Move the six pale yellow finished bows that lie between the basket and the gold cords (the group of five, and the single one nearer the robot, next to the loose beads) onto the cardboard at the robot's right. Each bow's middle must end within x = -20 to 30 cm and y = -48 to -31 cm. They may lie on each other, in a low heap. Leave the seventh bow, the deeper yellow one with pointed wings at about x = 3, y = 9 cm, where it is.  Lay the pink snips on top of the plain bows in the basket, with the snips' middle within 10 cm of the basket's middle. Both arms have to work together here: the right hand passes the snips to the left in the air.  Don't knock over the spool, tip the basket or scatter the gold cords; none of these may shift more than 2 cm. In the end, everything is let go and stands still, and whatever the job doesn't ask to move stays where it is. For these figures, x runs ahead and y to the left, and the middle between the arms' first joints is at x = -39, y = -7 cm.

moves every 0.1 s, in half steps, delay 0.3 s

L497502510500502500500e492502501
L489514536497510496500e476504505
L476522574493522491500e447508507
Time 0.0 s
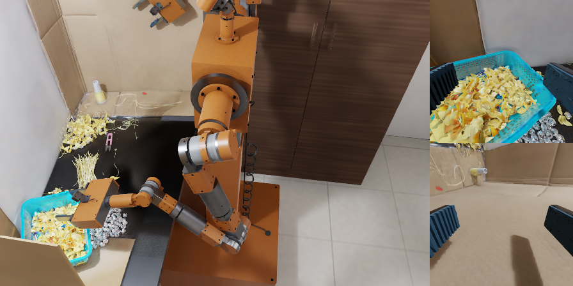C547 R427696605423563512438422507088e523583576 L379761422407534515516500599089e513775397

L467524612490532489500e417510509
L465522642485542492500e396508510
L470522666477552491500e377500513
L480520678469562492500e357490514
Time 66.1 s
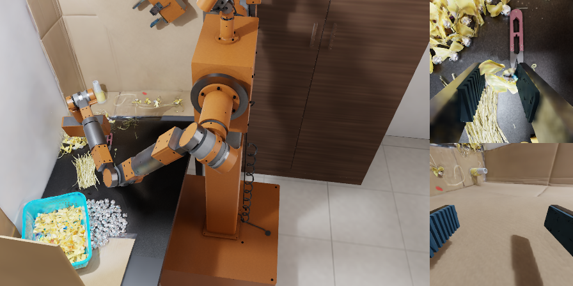C547 R427696605423563512438422507088e523583576 L382788527500593537600499504031e424740437

L581506650533506502500e546516554
L580496638532504500500e543512551
L573488619528504500500e538510543
L566484600524502501500e533506538
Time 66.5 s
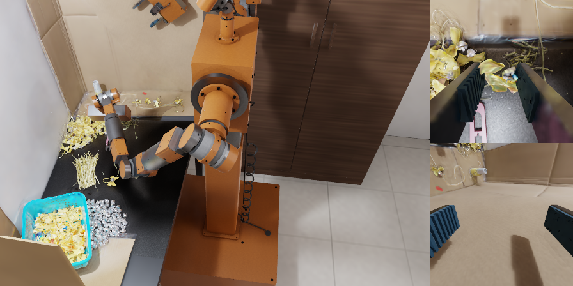C547 R427696605423563512438422507088e523583576 L397792561500580559600500500031e433744448

L556482581522502499500e528504530
L540488557516502498500e521502521
L522492531508500499500e512500514
L510496511e505500505
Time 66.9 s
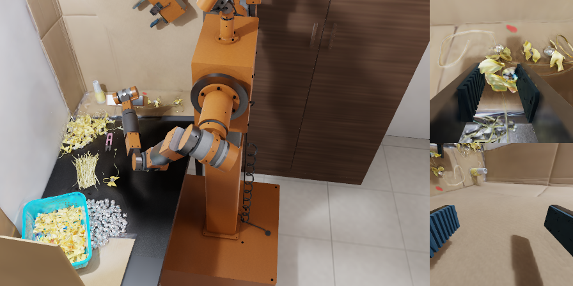C547 R427696605423563512438422507088e523583576 L411788585501566575600501498031e440746456

hold
hold
hold
hold
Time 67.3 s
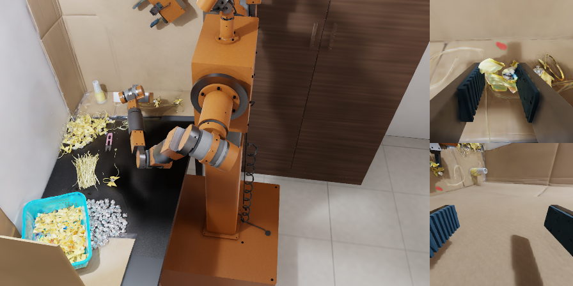C547 R427696605423563512438422507088e523583576 L413788587501565576600500498031e442746458

L500512500
L500524500
L500526500e528514512
L500526500e534516515
L504526501
L502520500
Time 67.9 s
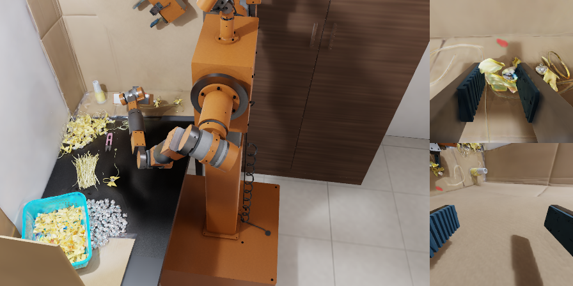C547 R427696605423563512438422507088e523583576 L413791587501565576600501498031e444747459

L500508500500502500517
L500502500500502502517
L500500500500500502511e508504503
Le509504505
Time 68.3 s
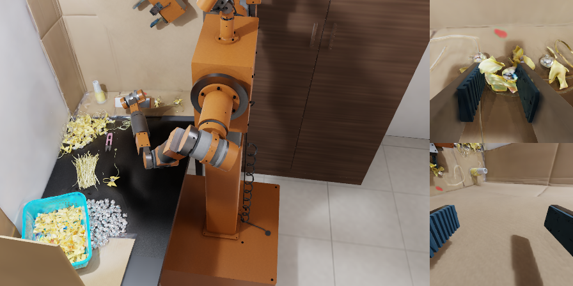C547 R427696605423563512438422507088e523583576 L414796587502565576600501497037e447748460

hold
hold
L496478484
L490456469498500500500
